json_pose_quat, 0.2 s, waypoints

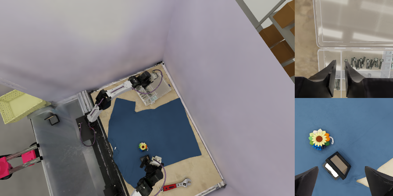R 330 -159 140, 39 51 -77, 73 -68 -9, 89. L 558 408 72, 56 9 -82, 15 -99 -1, 15. Camera 385 24 1313, 10 21 -97, 91 -41 0
{"right": {"position": [0.330, -0.159, 0.140], "rotation": [0.171, -0.869, -0.360, -0.293], "gripper": 0.089}, "left": {"position": [0.558, 0.408, 0.072], "rotation": [0.026, -0.952, -0.071, -0.296], "gripper": 0.015}}

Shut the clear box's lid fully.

{"left": {"position": [0.589, 0.412, 0.117], "rotation": [0.031, -0.911, -0.062, -0.407], "gripper": 0.027}}
